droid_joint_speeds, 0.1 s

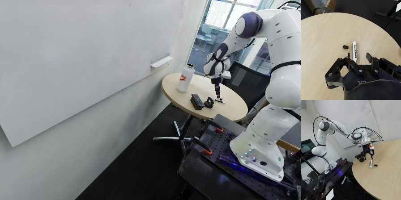R joints -31 44 -24 -107 -17 134 -55, 517 264 56, 13 -50 -86, -96 -29 2, 65. Camera -687 171 581, 72 43 -55, 60 -77 19

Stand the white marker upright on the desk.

[0.00, 0.00, 0.00, 0.01, 0.01, -0.03, 0.02, 0.25]
